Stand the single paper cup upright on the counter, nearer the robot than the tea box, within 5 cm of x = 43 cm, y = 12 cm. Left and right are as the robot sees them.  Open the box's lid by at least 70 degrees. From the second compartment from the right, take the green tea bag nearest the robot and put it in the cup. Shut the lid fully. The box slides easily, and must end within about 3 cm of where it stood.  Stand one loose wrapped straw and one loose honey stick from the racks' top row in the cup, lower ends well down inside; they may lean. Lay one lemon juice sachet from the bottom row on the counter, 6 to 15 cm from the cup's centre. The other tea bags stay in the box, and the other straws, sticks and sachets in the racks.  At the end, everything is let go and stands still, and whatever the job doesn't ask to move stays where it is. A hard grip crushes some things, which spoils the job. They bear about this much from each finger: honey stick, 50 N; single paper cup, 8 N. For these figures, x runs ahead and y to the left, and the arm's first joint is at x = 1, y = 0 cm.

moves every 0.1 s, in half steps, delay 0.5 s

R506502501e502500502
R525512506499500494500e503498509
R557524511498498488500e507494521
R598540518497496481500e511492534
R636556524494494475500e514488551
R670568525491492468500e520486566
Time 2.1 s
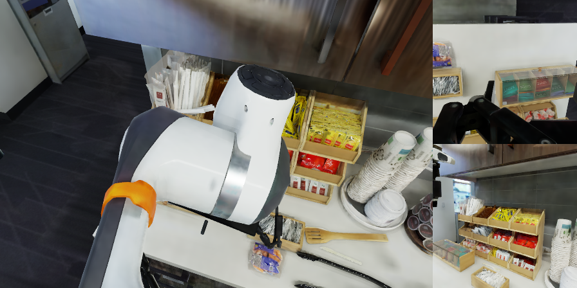C550 R495634323478597508407477530089e489574199

R697580524488488462500e524486577
R718586519485484457500e530488588
R734590509479478454500e535490595
R746592497473472453500e542494602
R753592486467466454500e547500609
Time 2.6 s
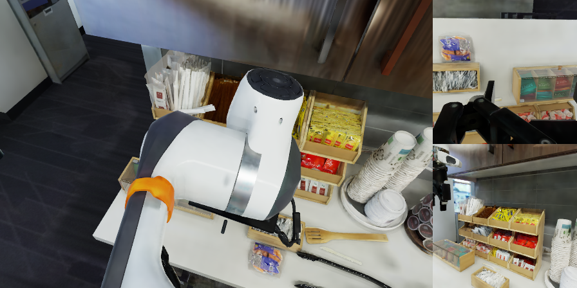C550 R511641324490599505405489529089e491572204

R757590475461462455500e553506612
R757590464454456456500e559512615
R750588455448452459500e563520613
R739588447443448464500e565528612
R726588443440444470500e568534606
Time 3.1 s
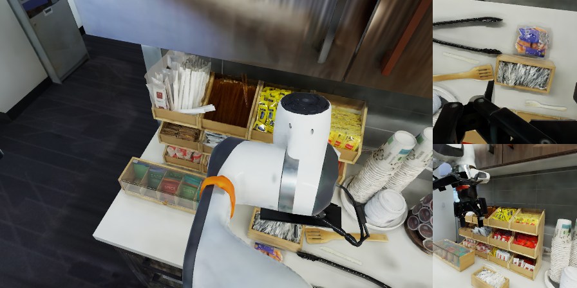C550 R554659323521597492404522516089e497571219

R710588439437442476500e569540600
R691588435434440481500e570544592
R671588432433440487500e569548586
R651586433434442493500e567550578
R632584434437446500500e564552569
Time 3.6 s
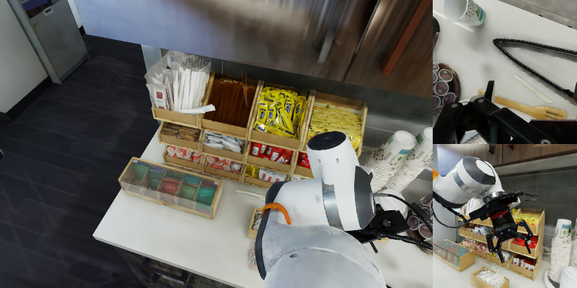C550 R600677311551582472414545476089e507574237

R613580437441450503500e559550560
R596574443444454505500e555548551
R579566450450458506500e548544542
R563556460460464508500e539538533
R549542469468472507500e530530525
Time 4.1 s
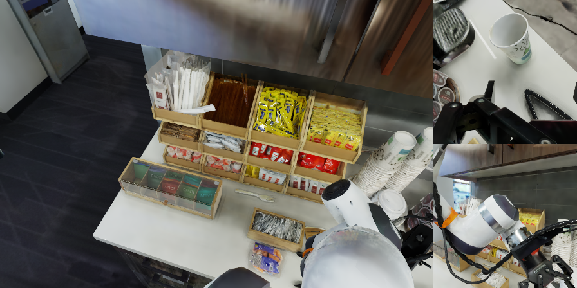C550 R630694295569563463435532431089e518581251

R537526484479480505500e522522516
R527512496489488504500e515514508
R519502505496492501500
R515496506500494502500
R513496506
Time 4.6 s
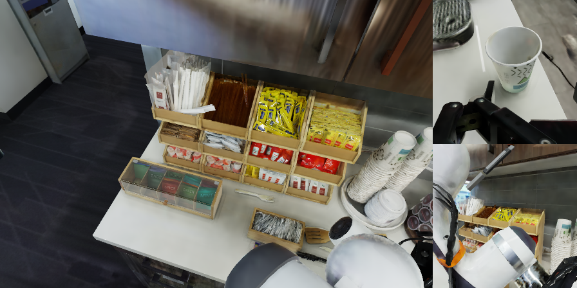C550 R642707283576554463453505412089e526588258

R514496504
R514496504
R512496502
R508498501
hold
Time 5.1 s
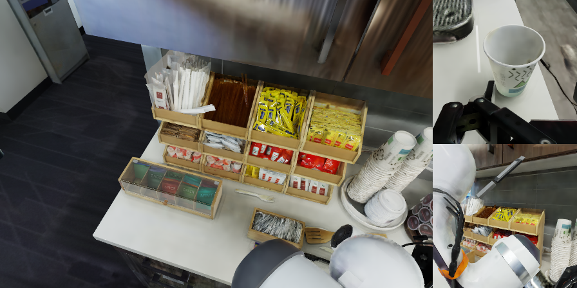C550 R644709282576553463456500410089e528590260

hold
hold
hold
R520512501
R540520500
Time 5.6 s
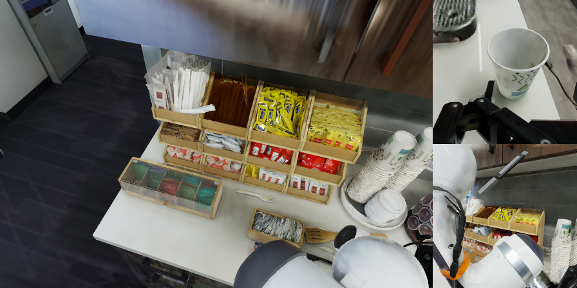C550 R646708283577553464458500409089e529590260

R558530495
R566538490
R565542486
R563542484
R557538485
R551532486
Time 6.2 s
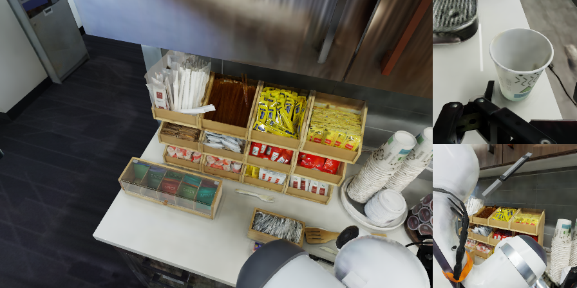C550 R649710283577554465458500409089e531592261

R544528489
R538524492
R527516496
R516508501
R510502504
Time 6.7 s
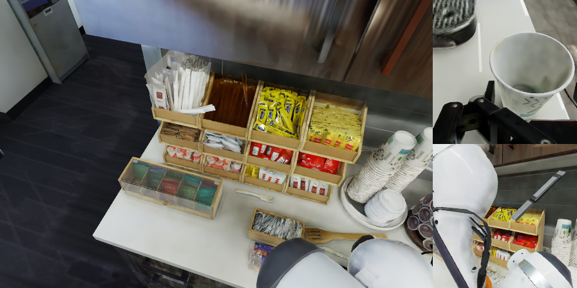C550 R659717279576554464458499409089e538599264

R503498505
R502498502502500498494
R502498502502500498494
hold
hold
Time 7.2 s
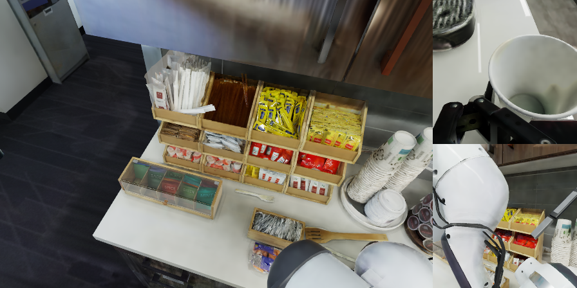C550 R664720277576554464458499409089e541604265

hold
hold
hold
hold
hold
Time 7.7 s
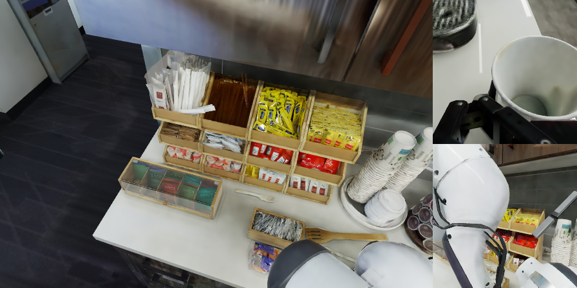C550 R664720278577553465459499409082e541604265

hold
R498488500
R498476500
R498444500
R496416499
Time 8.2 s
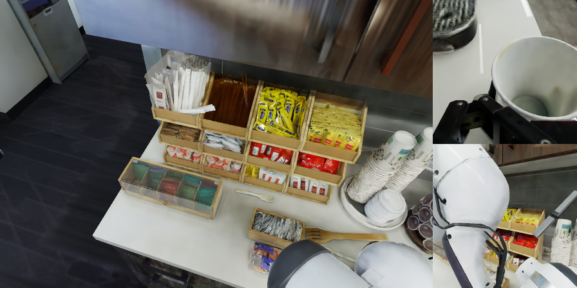C550 R664720278577553465458500409082e541603265

R494388499
R486372496
R477404490497504504500
R472442487497504506500
R468476485495506505500
R470496485493506505500
R474500488493506505500
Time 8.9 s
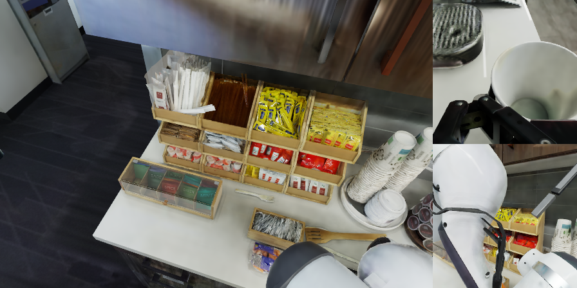C550 R668707279579552466460502409082e539599262

R478496488493504505500
R481492491495504503500
R487490494
R493492495
R496496497
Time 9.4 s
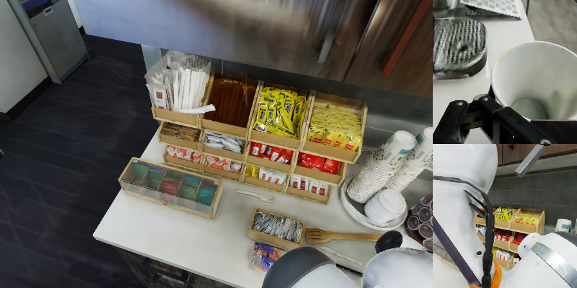C550 R667701279578553467460503409082e536594258

hold
hold
R504502503
R504502503
R504502503
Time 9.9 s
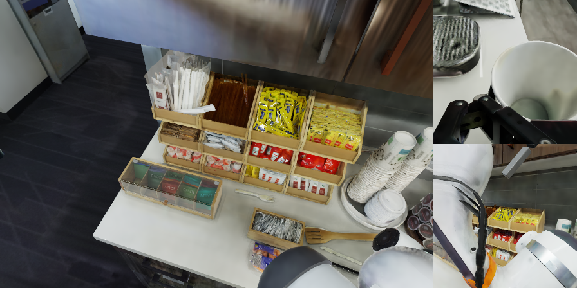C550 R664700278577553464458500409082e535593258

R504502503
R504502501
R504502501
R504502501
R504502501
R504502501
R504502501
R504502501
R504500501
R504500503
R474500508500496500500
R445500515500494500500
R416498519500492500500
R417492515500492498500
R405486513500492498500
R399484510502492498500
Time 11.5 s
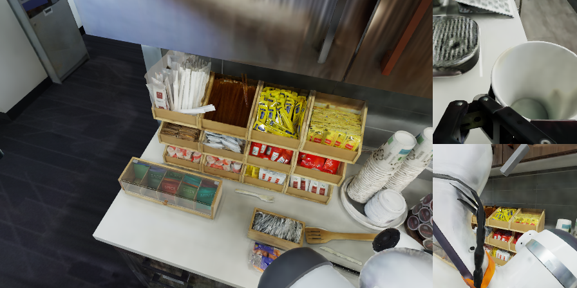C550 R664700278577553464458500409082e534592258

R389484509502492498500
R406484505502492498500
R402484505502492498500
R400484506502490498500
R390486507502490498500
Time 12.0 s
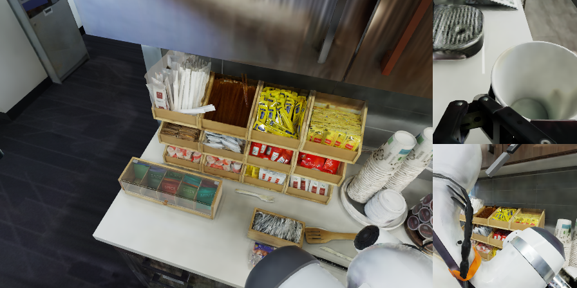C550 R654701282578553467461499408082e530589257

R406486505502492498500
R404486505502492498500
R402484506502490498500
R393486509502490498500
R408486505504490499500
